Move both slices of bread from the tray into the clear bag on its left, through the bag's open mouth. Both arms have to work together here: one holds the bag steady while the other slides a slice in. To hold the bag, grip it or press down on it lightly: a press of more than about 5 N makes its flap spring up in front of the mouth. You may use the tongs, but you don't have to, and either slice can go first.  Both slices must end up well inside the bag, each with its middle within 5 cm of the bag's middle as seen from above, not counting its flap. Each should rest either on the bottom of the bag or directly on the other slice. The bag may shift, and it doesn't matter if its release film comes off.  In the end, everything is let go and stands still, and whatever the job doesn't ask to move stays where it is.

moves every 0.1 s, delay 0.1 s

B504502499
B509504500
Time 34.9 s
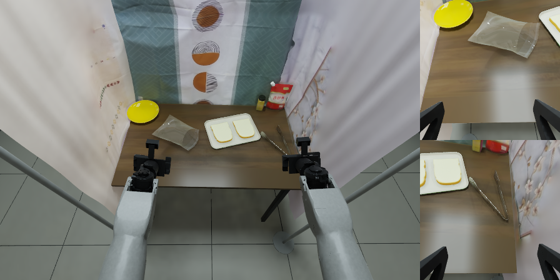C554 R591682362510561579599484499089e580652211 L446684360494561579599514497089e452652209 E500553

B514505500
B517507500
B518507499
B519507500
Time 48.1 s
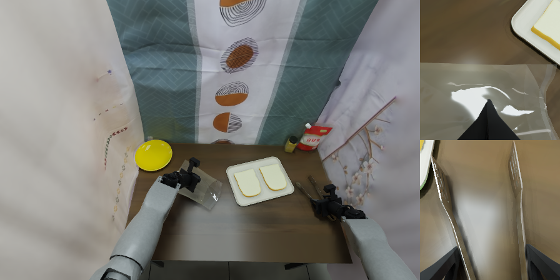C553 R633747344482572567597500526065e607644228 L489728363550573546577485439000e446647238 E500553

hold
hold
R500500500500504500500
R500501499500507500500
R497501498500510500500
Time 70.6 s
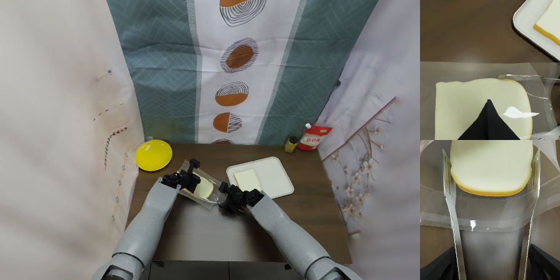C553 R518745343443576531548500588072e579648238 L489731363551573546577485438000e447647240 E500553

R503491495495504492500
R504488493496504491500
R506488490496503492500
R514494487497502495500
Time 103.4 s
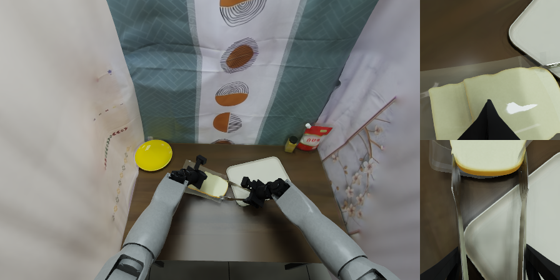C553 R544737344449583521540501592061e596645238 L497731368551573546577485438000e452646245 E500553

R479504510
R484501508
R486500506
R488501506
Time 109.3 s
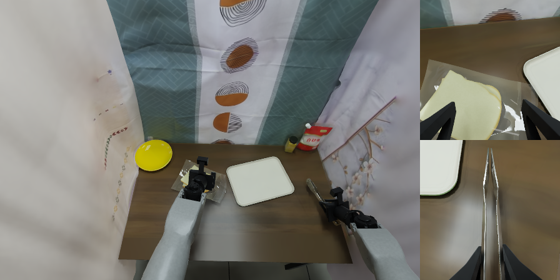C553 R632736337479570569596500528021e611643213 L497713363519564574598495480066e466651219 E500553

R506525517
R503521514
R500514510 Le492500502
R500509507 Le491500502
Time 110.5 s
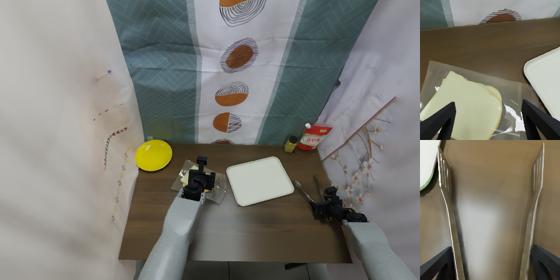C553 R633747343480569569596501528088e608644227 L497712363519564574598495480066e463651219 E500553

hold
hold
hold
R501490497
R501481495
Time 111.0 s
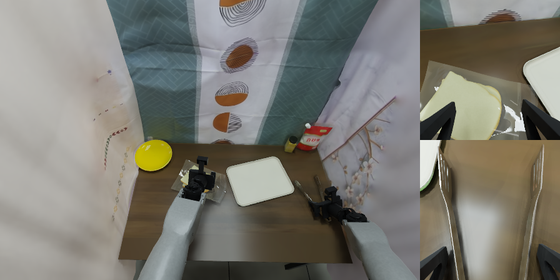C553 R633746343479569569596501528089e608644224 L497712363519564575598495480066e463651219 E500553

R500472489
R502470482
R501480481
R498484483
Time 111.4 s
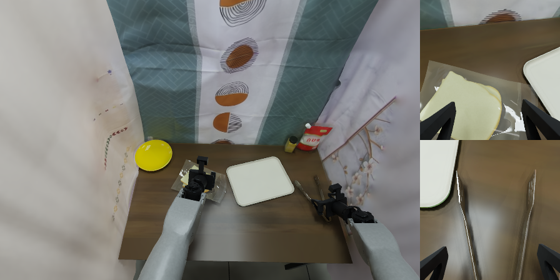C553 R632734340479568570596500529089e610643214 L497712363519564575598495480066e463651219 E500553

R497484485
R496480489
R499486488 Le494500502
R501492491 Le494500502
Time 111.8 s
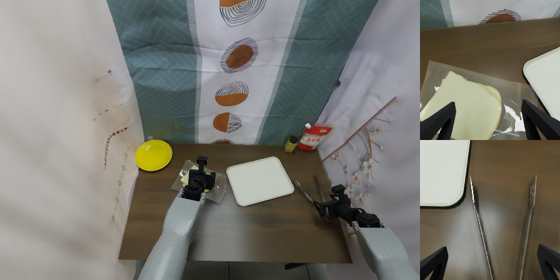C553 R630727336479568570596501529089e612643206 L497712362519564574598495480066e463651219 E500553

R501494492
R500493494
R501492495
R502494494
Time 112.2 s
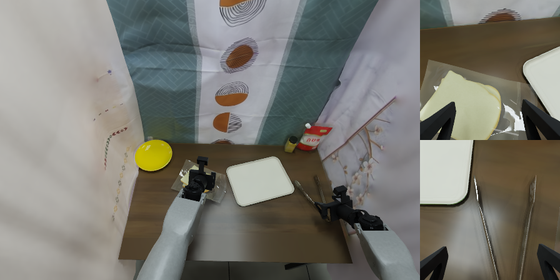C553 R629725335479569570596501529089e612642202 L497712363519564574598495480066e462651219 E500553

R502494494
R501495494
R501496495
R502498496
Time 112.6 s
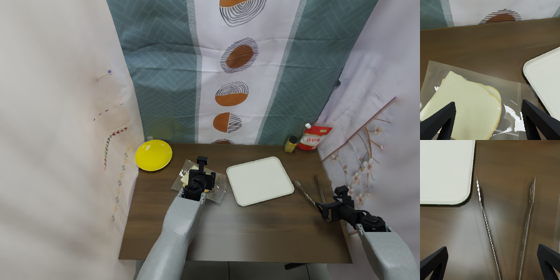C553 R628723333479569570596501529089e612642200 L497712363519564574598495480066e462651219 E500553

R503500497
R503500498
R503500498
R503500498
R503500498
R503500499
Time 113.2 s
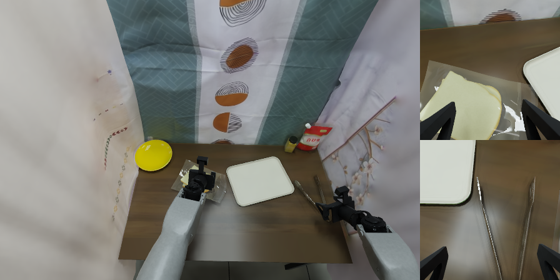C553 R629722333479569569596501528089e613642199 L497712363519564574598495479066e462651219 E500553

hold
hold
hold
hold
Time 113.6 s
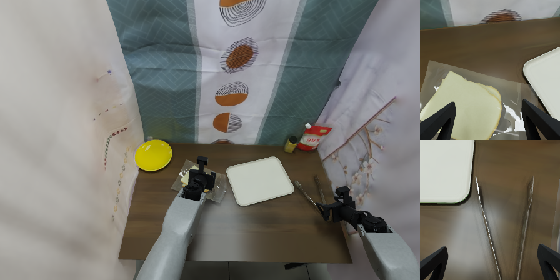C553 R629722333479569569596501528089e613641199 L497712363519564574598495480066e462651219 E500553

hold
hold
hold
hold
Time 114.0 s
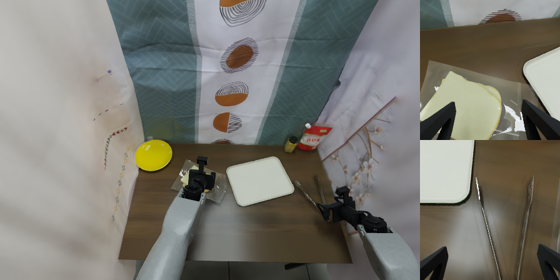C553 R629722333479569569596501528089e613641199 L497712363519564574598495479066e462651219 E500553

hold
hold
hold
hold
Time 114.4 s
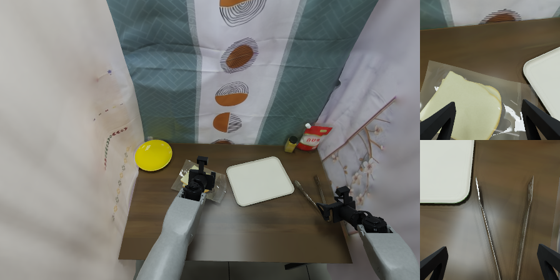C553 R629722333479569569596501528089e613641199 L497712363519564574598495480066e462651219 E500553

hold
hold
hold
hold
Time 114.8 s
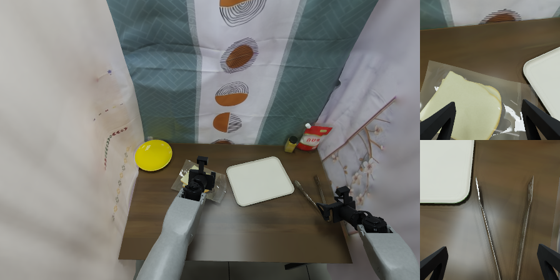C553 R629722333479569569596501528089e613641199 L497712363519564574598495480066e462651219 E500553

done
